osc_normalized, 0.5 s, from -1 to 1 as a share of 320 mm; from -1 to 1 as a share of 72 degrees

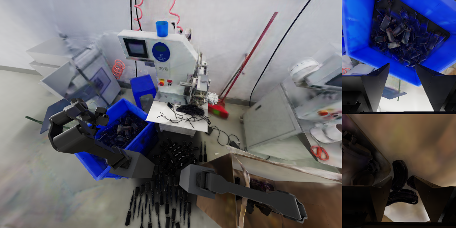R -28 -641 -301, 0 -2 -100, -73 68 -2, 49. L 188 482 40, 13 16 -98, -99 -4 -14, 57. Camera -23 -58 664, 53 11 -84, 20 -98 0

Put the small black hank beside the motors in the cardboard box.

[-0.001, 0.005, 0.036, -0.001, -0.001, 0.000, -0.11, 0.000, 0.000, 0.000, 0.000, 0.000, 0.000, -0.34]
